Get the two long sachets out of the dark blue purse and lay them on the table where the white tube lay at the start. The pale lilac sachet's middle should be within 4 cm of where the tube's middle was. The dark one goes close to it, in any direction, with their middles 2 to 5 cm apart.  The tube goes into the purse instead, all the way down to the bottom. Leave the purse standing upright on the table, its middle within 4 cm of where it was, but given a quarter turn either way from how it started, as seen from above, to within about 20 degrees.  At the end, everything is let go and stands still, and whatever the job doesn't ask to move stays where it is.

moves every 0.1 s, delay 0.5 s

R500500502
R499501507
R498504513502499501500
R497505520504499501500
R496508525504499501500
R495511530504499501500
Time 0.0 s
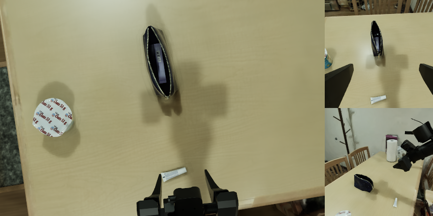C585 R508722235492563577599500510087

R494515534505498501500
R494517536506498502500
R494520537506498502500
R494522537507498501500
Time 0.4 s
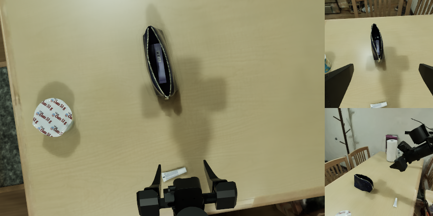C585 R507725241491561579599501511086

R494525537507498501500
R495527535507498502500
R495528533508498502500
R496530529508498501500
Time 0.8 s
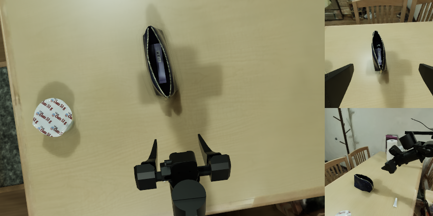C585 R505731255488555583599502513086

R496530526508497501500
R496530522508497501500
R497530519507497501500
R497529515507498501500
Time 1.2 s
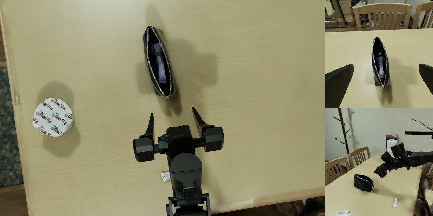C585 R503742270485547587599503515086

R498528511507498501500
R498527507507498501500
R499524504506498501500
R499522502506498500500
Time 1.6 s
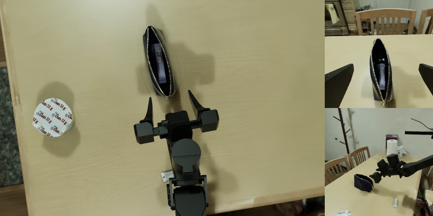C585 R502755279481537591598503519086

R499517501506498500500
R499515500504499500500
R500511499503499500500
R500509499
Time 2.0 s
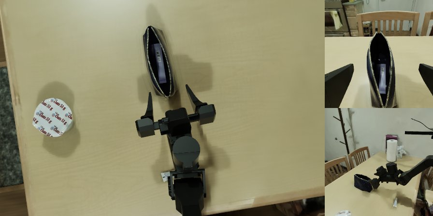C585 R501766283478528593598503522086

R500505499502499500500
hold
hold
hold
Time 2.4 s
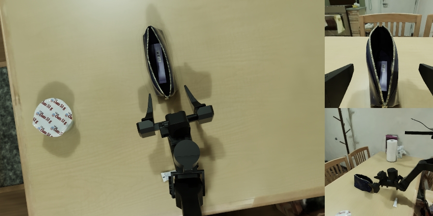C585 R500773284476522595597501524086

hold
hold
R497503508
R494513523
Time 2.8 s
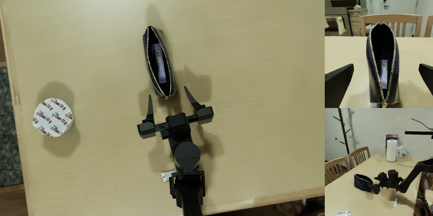C585 R500775283475520595597501525086

R490521533
R491521528
R495510513
R498502503
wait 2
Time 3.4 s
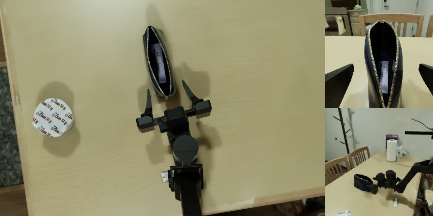C585 R499779289475520595597501525086

hold
R500501501500500500495
R499502502500500500495
R499501503500500500490
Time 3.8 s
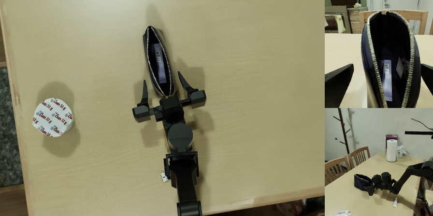C585 R497783294475520595597501526086

R500501502500500500490
R500502501500500500490
R500502501500500500490
R500500502500500500490
R500500501500500500490
R501500500500500500495
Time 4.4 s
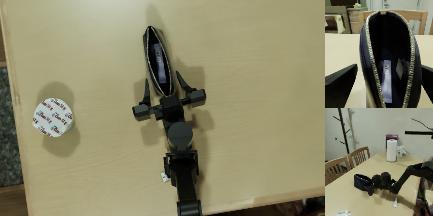C585 R497783295475520595597500525071

R501501500500500500490
R500501500500500500490
R500500500500500500495
R500500500500500500490
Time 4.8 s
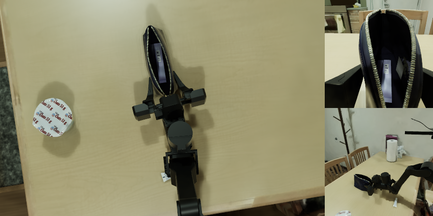C585 R497784295475520595597501525058

R500500500500500500495
R500500500500500500495
R500499500500500500495
R500492499500500501505
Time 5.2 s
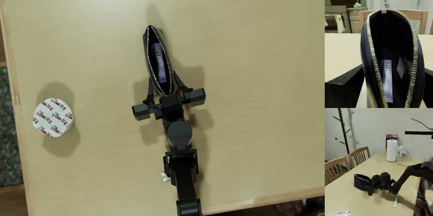C585 R496784295475520595597501526055

R501486499
R508475493504502503500
R517467486508505506500
R524462479512507509500
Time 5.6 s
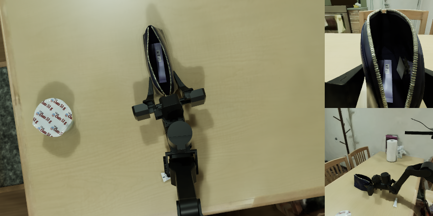C585 R496784295475520595597501526055

R528459476513508510500
R529457474514509510500
R529457474514509511500
R530457474514508511500
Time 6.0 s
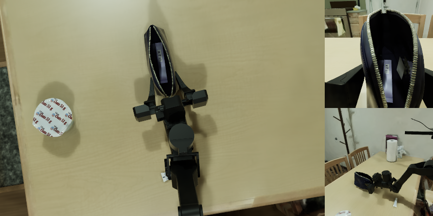C585 R498777293476517596597503524055

R529457474514508511500
R530457474514509510500
R530457474514509510500
R517474484509501520500
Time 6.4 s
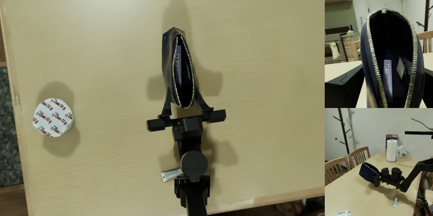C585 R510761284487497599598513514055

R506491495504493529500
R499500500502487539500
R500500500502485545500
R500499500503484548500
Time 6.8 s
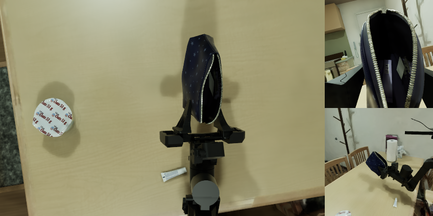C585 R521743274501477597597525505055

R500499500503485548500
R500499500503486543500
R501499500503487540500
R500499500501493522500
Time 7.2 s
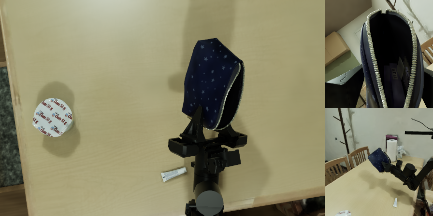C585 R524739271504472596582556513055

R500499500500498507500
hold
hold
hold
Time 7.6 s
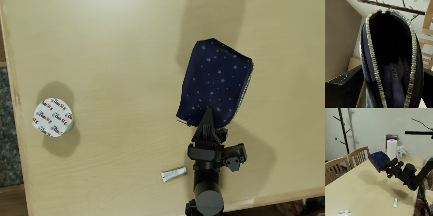C585 R524739271504471596519594528055

R507521503495500504500
R521569504483502514500
R532608499473504522500
R527595493477504520500
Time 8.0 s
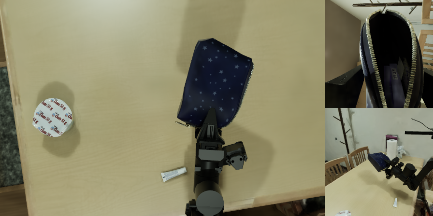C585 R524739271504471596506596529055

R513544494489502509500
R502508498
hold
hold
hold
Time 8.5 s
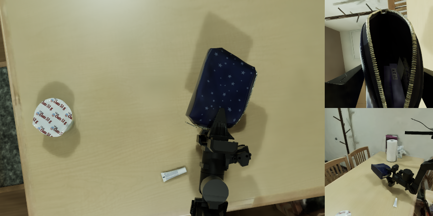C585 R532767271512496599486599505055

hold
R500501500501500508500
R500502500502501516500
R500503500502501520500
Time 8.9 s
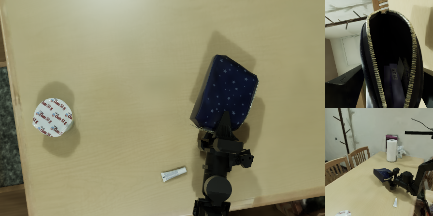C585 R534773270513503599482598500055

R500504500501500519500
R501504500500500519500
R501505500499501519500
R500506500498501519500
R500508500498501519500
R500509500499502520500
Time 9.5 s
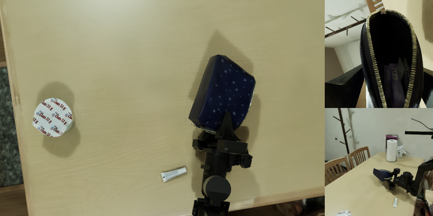C585 R534774270513503599463593502055

R500509500499502519500
R500505501500502519500
R500500501501502519500
R500496500502502519500
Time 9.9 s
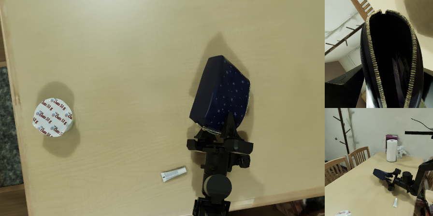C585 R534776270513508599440580501055

R501494500503502519500
R500495500504502519500
R499496500504502519500
R500497500504502519500
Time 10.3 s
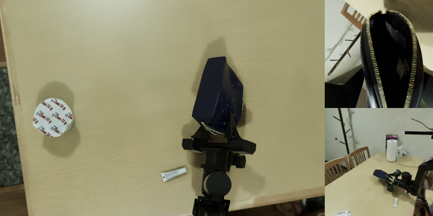C585 R534779270513513598421561503055

R501499500505502519500
R501491502503501512500
R501483504501501505500
R501477507
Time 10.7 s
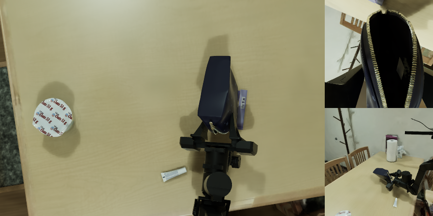C585 R534777270514512598408538508055

R501476507
R501485504
R500495501
hold
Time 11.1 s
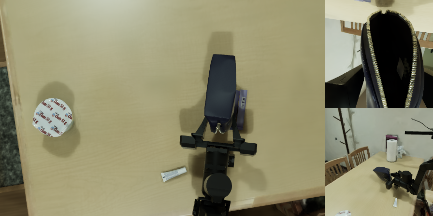C585 R534774270514510599402517512055

hold
hold
hold
R501500500499499488500
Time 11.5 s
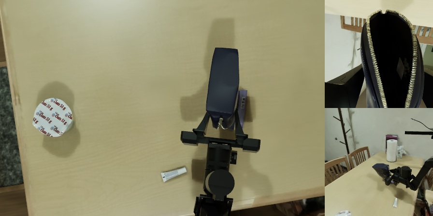C585 R534767272514509599402517512055

R501500500497498475500
R499500500495496460500
R500501500493496452500
R500501500493496448500
R500500500493496448500
R500500500493496448500
R500500500493496448500
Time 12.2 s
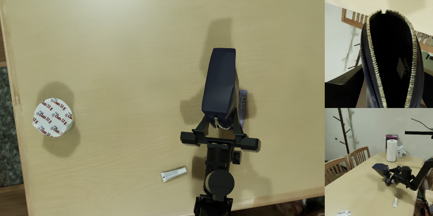C585 R534767272514509599408539509055

R500500500493496448500
R500500500493496448500
R500500500493496448500
R500499500493496448500
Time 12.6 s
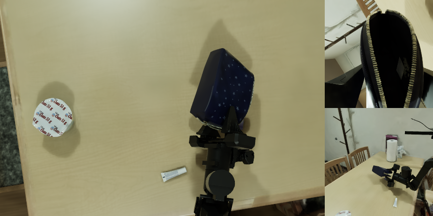C585 R534767272513509599456590497055

R500500500493496453500
R499500500494496457500
R500500501497498475500
R500500501499500492500
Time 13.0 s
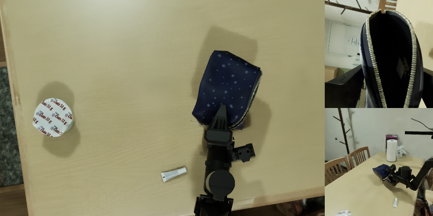C585 R534767272512509599527595487055

hold
hold
R495502502499499497500
R481507506497498492500
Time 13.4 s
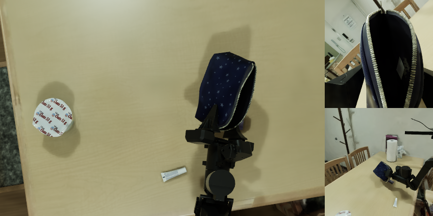C585 R535768272512510599578560484055

R464512511495497485500
R449518512493496478500
R439521510492496474500
R437521506492495472500
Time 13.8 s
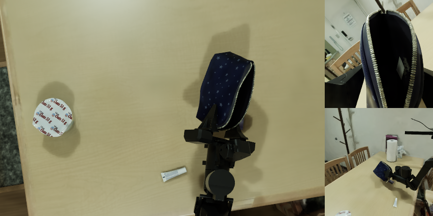C585 R535768272513510599580558484055

R441519501493495474500
R452515498495496479500
R470510498497497487500
R488504499499499494500
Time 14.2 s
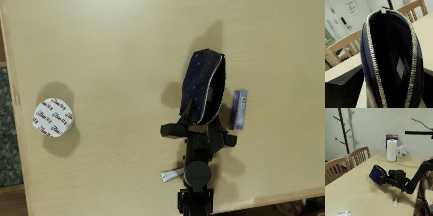C585 R519773276510515598592536485055

hold
hold
hold
hold
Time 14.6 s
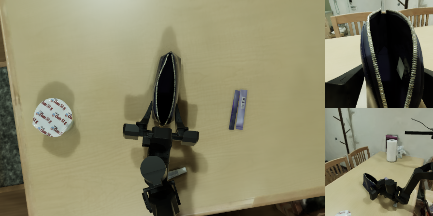C585 R497780276509521597599503490055

R500506500499500500508
R501510501498500501500
R500509500
R500505500493500501500
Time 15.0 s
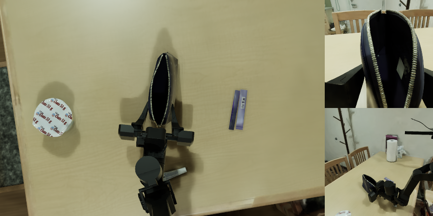C585 R496781276510521597600499490055

R500504500486500501500
R500502500482500502500
R500502499480500502500
R500502499480500502500
R500502499480500502500
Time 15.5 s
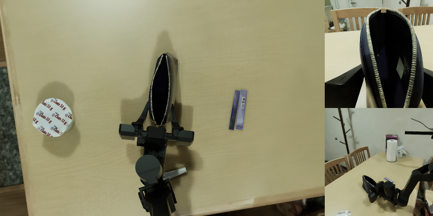C585 R496783276510522597600500490056

R500502499480500502500
R500501498480500502500
R499501499481501502500
R498501499483503503500
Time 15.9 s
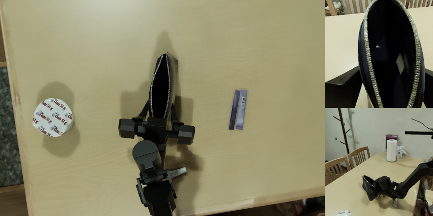C585 R496784276509546588599500490056

R498502500485505503500
R498502500487507504500
R497501501490509504500
R497501501491511504500
